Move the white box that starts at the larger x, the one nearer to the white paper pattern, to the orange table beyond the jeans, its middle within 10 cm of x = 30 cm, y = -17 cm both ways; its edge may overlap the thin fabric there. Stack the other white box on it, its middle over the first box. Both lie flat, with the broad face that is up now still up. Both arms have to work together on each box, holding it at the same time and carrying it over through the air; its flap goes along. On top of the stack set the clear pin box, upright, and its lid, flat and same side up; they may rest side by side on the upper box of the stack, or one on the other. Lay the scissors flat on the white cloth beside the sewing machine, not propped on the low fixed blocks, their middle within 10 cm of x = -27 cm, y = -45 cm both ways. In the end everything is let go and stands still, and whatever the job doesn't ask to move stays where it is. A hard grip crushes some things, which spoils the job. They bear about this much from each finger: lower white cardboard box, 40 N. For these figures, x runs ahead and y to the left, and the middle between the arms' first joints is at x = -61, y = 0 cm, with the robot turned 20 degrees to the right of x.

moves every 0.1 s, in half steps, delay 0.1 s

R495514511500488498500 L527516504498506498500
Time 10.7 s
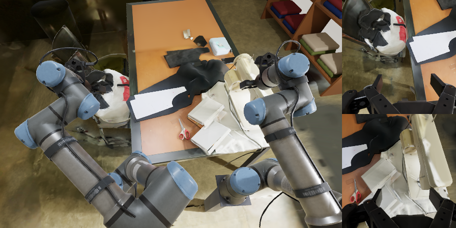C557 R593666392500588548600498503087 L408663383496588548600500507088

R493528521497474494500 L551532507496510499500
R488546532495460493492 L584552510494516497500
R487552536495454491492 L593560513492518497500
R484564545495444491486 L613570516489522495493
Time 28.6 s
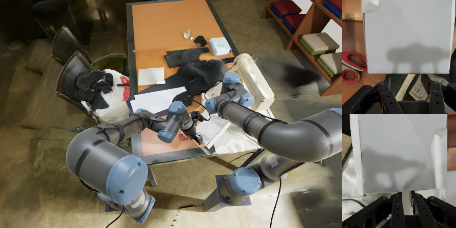C557 R574745396501599483433513573016 L533746358538592486564464432059

R495502497 L503496504
R495502497 L505496503
R495502497 L505496503
R495502497 L505496503
R489498510500502502500 L492494517504502499500
R481494521503504504500 L482492533
R464488545505506503500 L460488560506506501500
R453486557505508503500 L450486576506508501500
R440486577506512503500 L431484600508512503500
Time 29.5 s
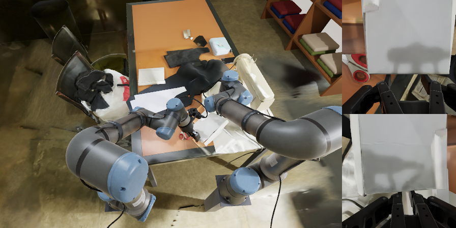C557 R571743402499599485435510575016 L529745364537592487562465430059

R433486586507514505500 L423486612510514503500
R426490595509516505500 L414492625510516503500
R426494595509516505500 L414498625510516503500
R426500595509516505500 L415502627510516503500
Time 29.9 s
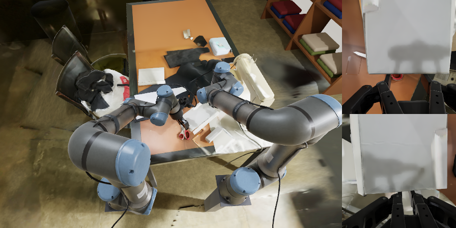C557 R559741418496599491442505581016 L514743384534593490556471423059

R426502595509516507500 L415502627510516503500
R424502595509516507500 L415504627511518505500
R424502595511516505500 L415504627511518505500
R422502596511516505500 L417504627511516505500
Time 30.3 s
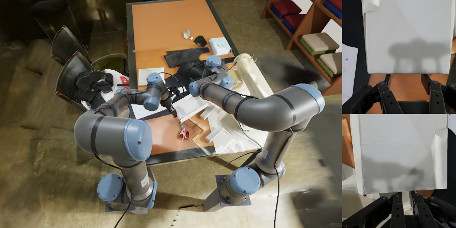C557 R547741435492600498451498587016 L498744407531595492548477415059

R422504594511516505500 L417502627510516503500
R422504594509516505500 L417502627510516503500
R422504594509514505500 L417502627510518503500
R422504596509516505500 L419504628510516503500
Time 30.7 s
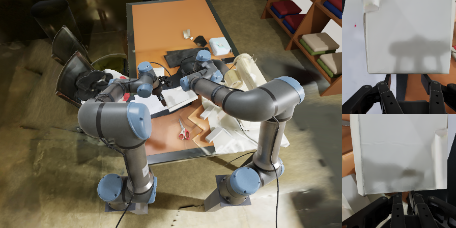C557 R533741453490599505460491591016 L482744430528596495540484410059

R422504596511516505500 L419504628511516505500
R420504596511516505500 L421504628511516505500
R420506594511514505500 L421502628511518505500
R420506594509516505500 L421502628510518503500
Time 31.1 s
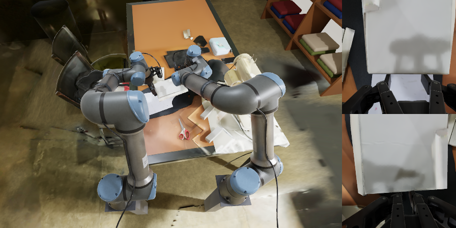C557 R520742471489598513470484594016 L467745454524597499531492405059

R418506594509516505500 L421502626510518503500
R418506594511516505500 L423502626510516503500
R418508592511516505500 L423502628510516503500
R418508592511516505500 L425504628510516503500
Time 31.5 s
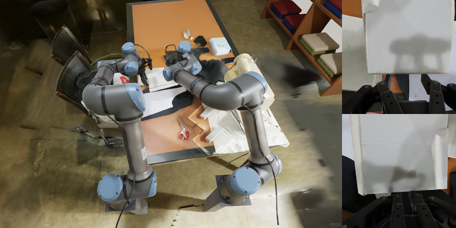C557 R506742488488597521480477595016 L452745477522597503520499402059

R418508594509516505500 L425504628510518503500
R425522585509512505500 L433518612508514503500
R430534576506510503500 L441532601506512503500
R444550560505506503500 L456550575502508502500
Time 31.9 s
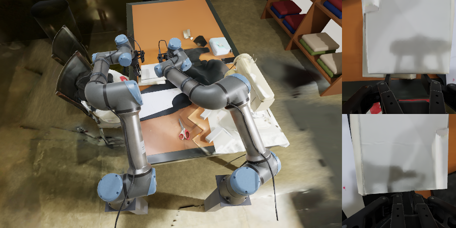C557 R493745505488595528490471595016 L438746499521598507511505401059

R453554551 L464554562502506502500
R466556533 L479554539
R471550524500500502500 L484550530
R483542508 L496542517
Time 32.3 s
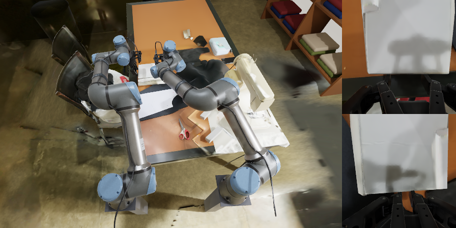C557 R486754514488595530493469595016 L431755510520598508508506401059

R488534504 L501534508
R492518499 L506520501
R494512497 L506512499
R494504497 L506506499
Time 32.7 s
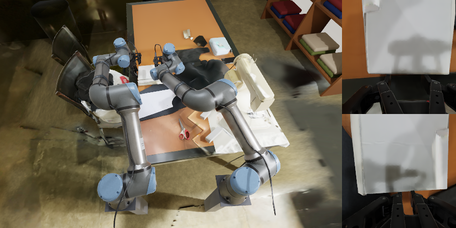C557 R485759515487595530493469595016 L430760511520598508508507401059

R494502497 L506504499
R494500499 L506504499
R494500497 L506504499
R494500497 L506504499
R494500497 L506504499
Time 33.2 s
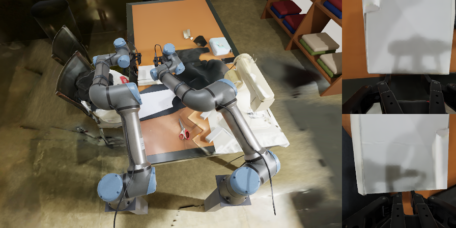C557 R485759515488595530493469595016 L430760511520598508508507401059

R492498499 L506502499
R492498499 L506502499
R504498499 L494502499
R516502500 L484502498
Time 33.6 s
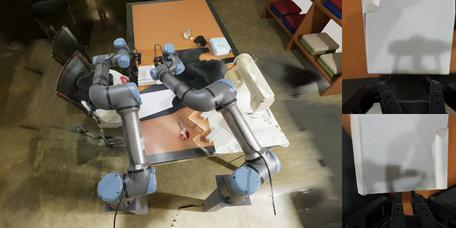C557 R485759515487595530493469595016 L430760511520598508508507401059

R520482497 L486490498
R518458498 L491476495
R516424488 L497448494
R524404483 L495430493
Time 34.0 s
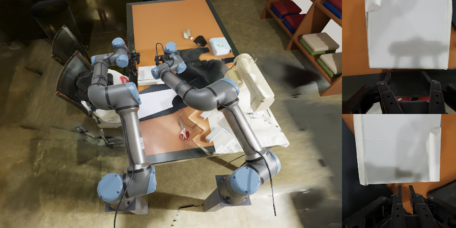C557 R488755515487595530493469595016 L428758510520598508508506400059

R550398455498500498500 L510422472
R571408430495500497500 L525424450500496502500
R590422407494500497500 L550452422498492502500
R592428404494500497500 L563480413497490505500
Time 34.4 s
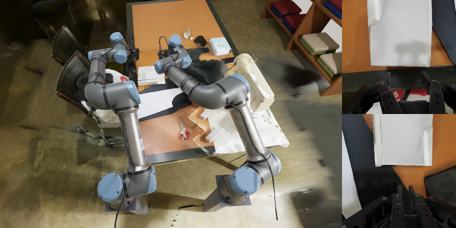C557 R497738505489595528493471596016 L430745504519598508509506401059

R595436402494500497500 L572502405497490505500
R595436402494500497500 L572500405497490506500
R595436402494500499500 L569502403497490506500
R595436400492500499500 L571500403497490505500
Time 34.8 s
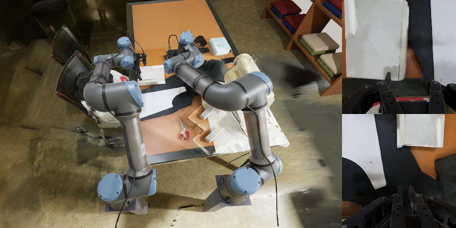C557 R514726488490597524492475597016 L442744487516599507515504401059

R595436400492498497500 L570502405499490504500
R595436400492498497500 L572502405499490504500
R595436400494498497500 L572502405497490506500
R595436400494500497500 L571502403497488505500
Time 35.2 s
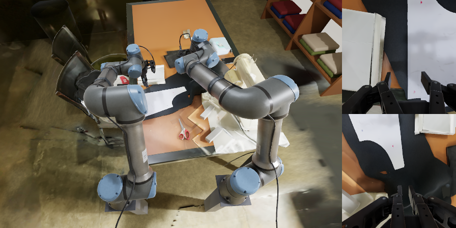C557 R531714469492598519491480598016 L455745469512599506521503402059

R595438400494500497500 L569500403497488505500
R595438400494500497500 L569502403497490505500
R595438400492500497500 L572502405497490506500
R595436400492500497500 L572502405497490506500
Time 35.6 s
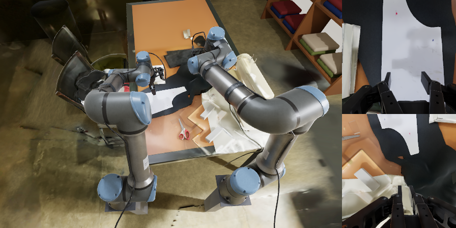C557 R549703451494599515491485598016 L468745452509600504528502404059

R595436400492500497500 L572502405497490505500
R595438400494500497500 L569502403497490505500
R595438400494500497500 L569502403499490504500
R595438400494500497500 L569502403499490504500
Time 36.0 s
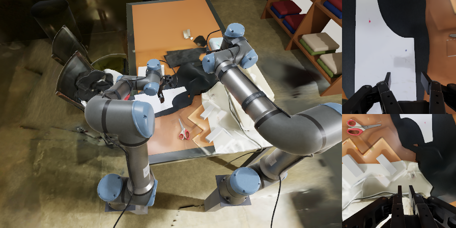C557 R566691433496599510491490599016 L481746434505600502534501406059

R595438400494498499500 L572502405497490505500
R593438400494498499500 L572502405497488505500
R593440400492500497500 L568504408497490506500
R591440400492500497500 L564506410497490505500
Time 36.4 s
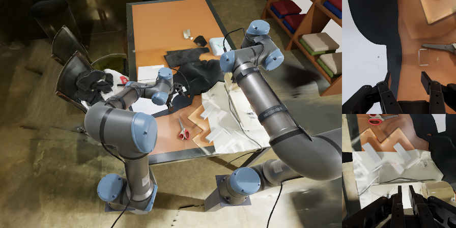C557 R583680415497600506490494599016 L493746417502600501540500408059

R586442409494500497500 L544526439499494504500
R579446418 L525546462
R567452430496500499500 L509552489
R562458437496500499500 L505542493
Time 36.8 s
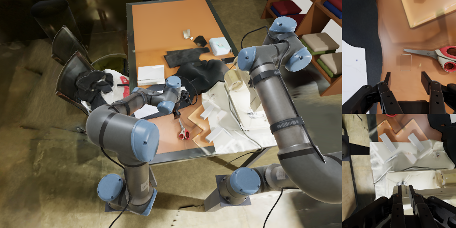C557 R598670399499600502490498599016 L501751407500600500543500410059

R535474463 L502522500
R516490484 L500510498
hold
hold
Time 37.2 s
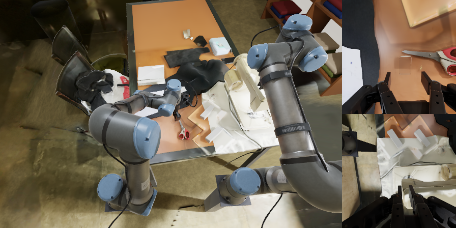C557 R604665392500600500490500599016 L501755406500600500543500410059

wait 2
L502516500500500500494
L502530500500500500494
L502548500498500500491
L502554498
L502546498
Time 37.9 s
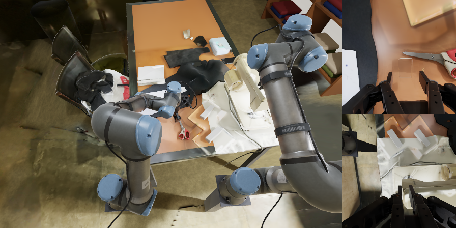C557 R604665392500600500490500599016 L501761406500600500543500410051

L502534498
L500522500
L500520500
L500512500
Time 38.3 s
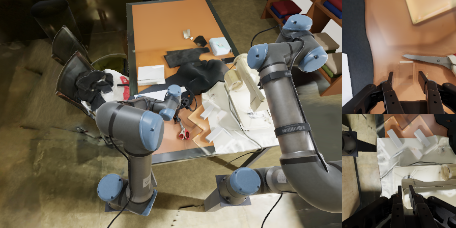C557 R604665392500600500490500599016 L501767406500600500543500410049

L500506500
hold
hold
L500500500500500500467
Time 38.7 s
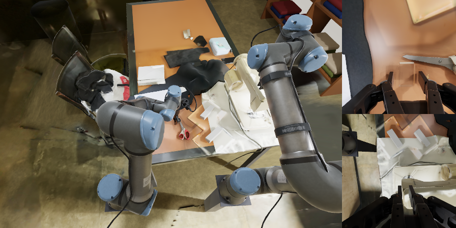C557 R604665392500600500490500599016 L501768406500600500543500410049

L500500500500500500467
L500500500500500500469
L500500500500500500485
L500500500500500500485
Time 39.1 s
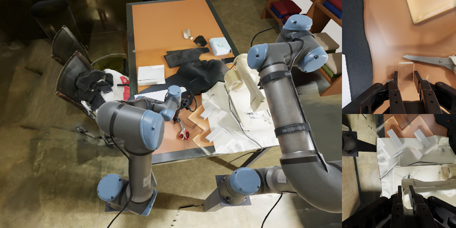C557 R604665392500600500490500599016 L501768406500600500543500410032

L500500498500500500485
L500488500
L500476500
L502458500
L502450502
L502454502
L501464504
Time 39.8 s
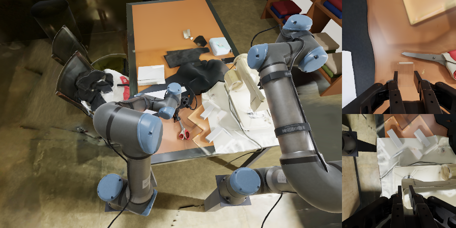C557 R604665392500600500490500599016 L501761406500600499543499410032

L500480502
L501488504
L502496502
L502496502
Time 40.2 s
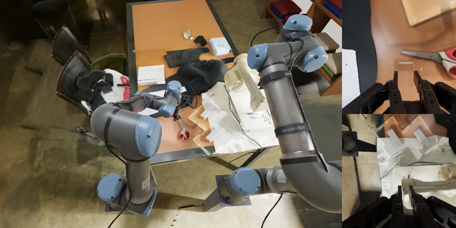C557 R604665392500600500490500599016 L501758406500600499543500410032

L502496502
L500496502
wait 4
L492490515502496500490
L484482530502492500490
L466464559502484500490
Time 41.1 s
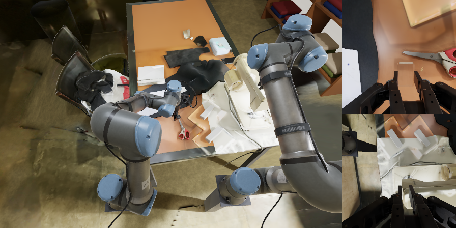C557 R604665392500600500490500599016 L501757407500600500544500410032

L456454575500478498490
L441446599502470498490
L437446610502466498490
L428458621502458500490
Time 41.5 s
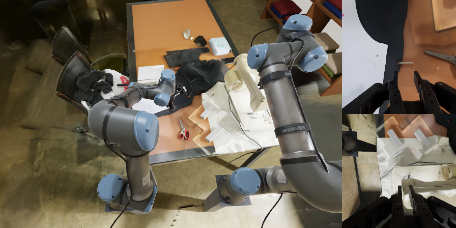C557 R604665392500600500490500599016 L492748422501600501557501418032

L427470625502456500490
L425488628502450498490
L425496628504450497490
L425504628504448497490
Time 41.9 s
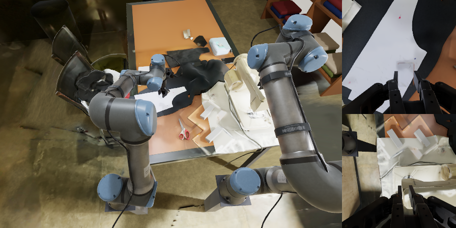C557 R604665392500600500490500599016 L479742445501600503578501438032

L425504628504448497490
L423504628502448498490
L423504628502448498490
L425504628502448498490
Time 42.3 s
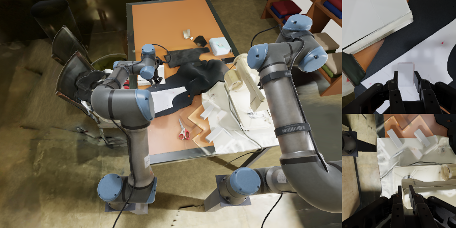C557 R604665392500600500490500599016 L465742469501600506594501466032

L425506628504448497490
L431514617502456498490
L438522606502464500490
L447534586500476500490
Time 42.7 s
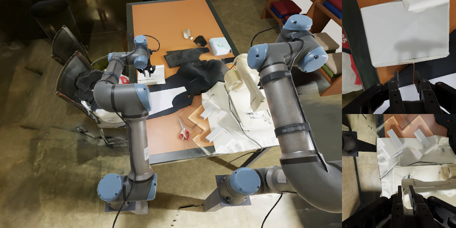C557 R604665392500600500490500599016 L453743491500600508600500496032

L454542575500484500490
L467546553500492500490
L475542540500494500490
L488536518
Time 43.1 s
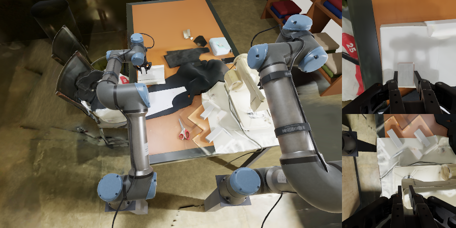C557 R604665392500600500490500599016 L445749504499600509600500506032

L493530509
L500520500
L500514498
L500508498
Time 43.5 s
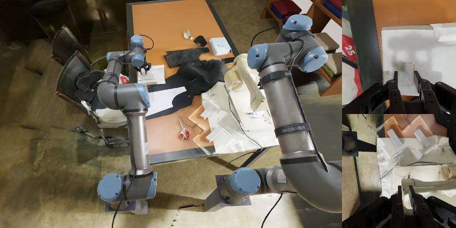C557 R604665392500600500490500599016 L444753506499600509600500507032

L500508498
L500506500
L500506500
L500504500
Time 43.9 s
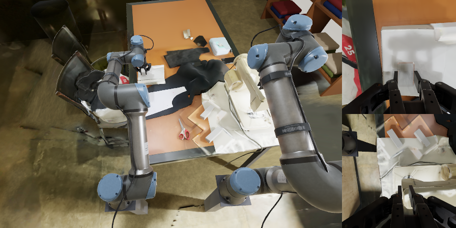C557 R604665392500600500490500599016 L444754506499600509600500507032

hold
hold
L500500500500500500514
L500500500500500500514
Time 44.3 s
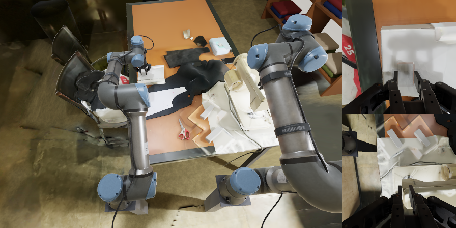C557 R604665392500600500490500599016 L444754506499600508600500507032

L500500500500500500514
L500500500500500500505
L499480496
L499462494
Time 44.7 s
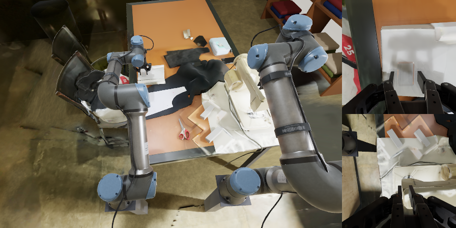C557 R604665392500600500490500599016 L444754506499600508600500507046

L520434485500492500500
L539420478500482500500
L588444464500462498500
L619476457500446498500
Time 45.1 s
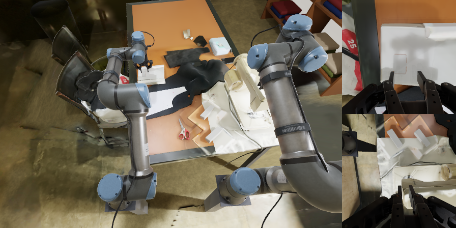C557 R604665392500600500490500599016 L449744503499600508599500515046

L643502452499436496500
L643500454500436498500
L643500452499438496500
L643502452500438498500
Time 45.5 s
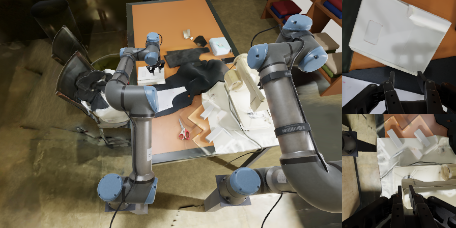C557 R604665392500600500490500599016 L473743494498600506586498551046

L642502450499438496505
L643502452500438498505
L643504452497438496506
L643506452497436496500
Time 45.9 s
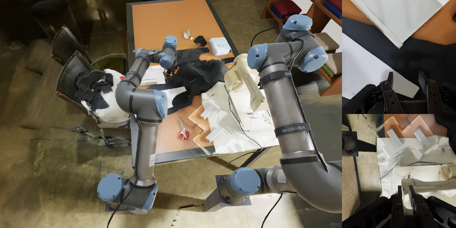C557 R604665392500600500490500599016 L500744485497600505560498580050

L643506452497436496500
L645506452500436498500
L645506452500438498500
L643506452499438496500
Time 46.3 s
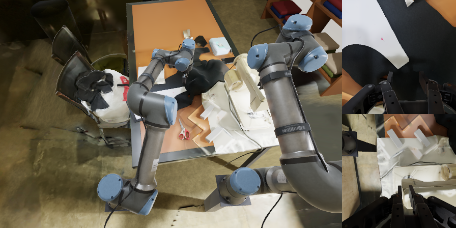C557 R604665392500600500490500599016 L526745477498600503523498597052

L643506452497438496500
L645506452497438496500
L643506452498438498505
L639506452497438496505
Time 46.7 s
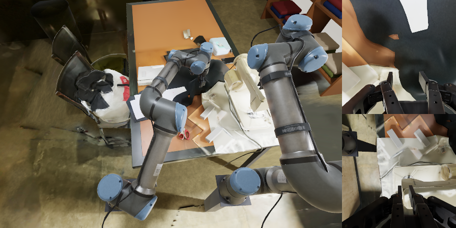C557 R604665392500600500490500599016 L552746468499600501483499599052

L614524462500450498505
L591542469500460498500
L546552483500480500500
L521548493500492498500
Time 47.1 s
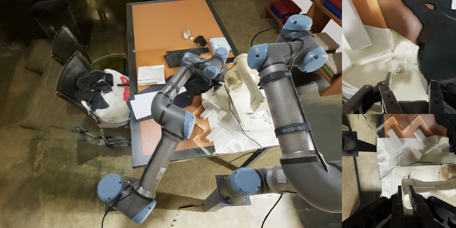C557 R604665392500600500490500599016 L571751461500600500454499589057

L502530500
L500510500
L500494502
hold
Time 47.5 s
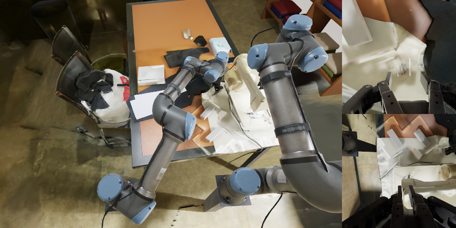C557 R604665392500600500490500599016 L573756461500600500453500588057

L500494502
hold
hold
L500512498500496500495
L499526496500494500495
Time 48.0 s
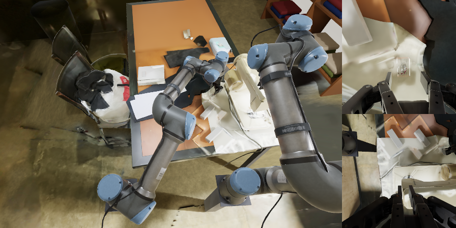C557 R604665392500600500490500599016 L573756461500600500453500588057

L499540496500494500492
L501542496500496500500
L502536498
L502530498
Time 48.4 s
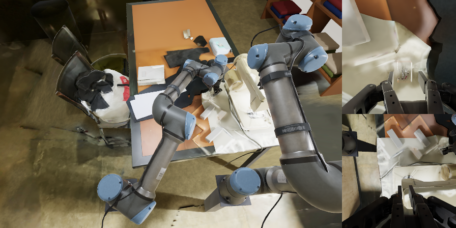C557 R604665392500600500490500599016 L573763460500600500450500587049

L502522498
L502520498
L502514498
L502508498
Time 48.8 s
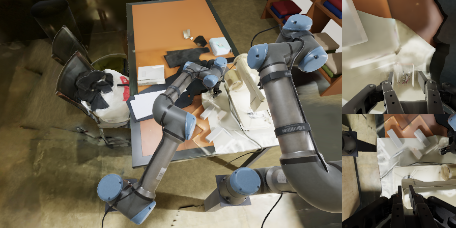C557 R604665392500600500490500599016 L573766460500600500450500587049

L500504498
L500504500
hold
hold
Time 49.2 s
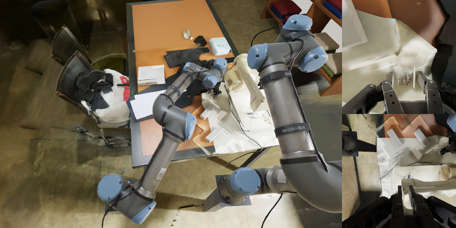C557 R604665392500600500490500599016 L573767460500600500450500587049

hold
hold
L500500500500500500468
L500500500500500500468
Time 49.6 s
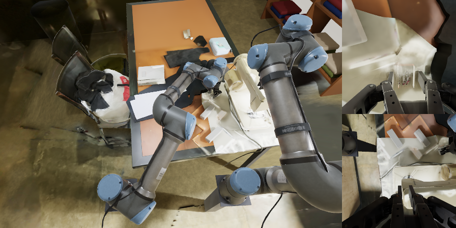C557 R604665392500600500490500599016 L573767460500600500450500587048

L500500500500500500470
L500500500500500500484
L500500500500500500485
L500500500500500500485
L500488500
L500478500
L500458500
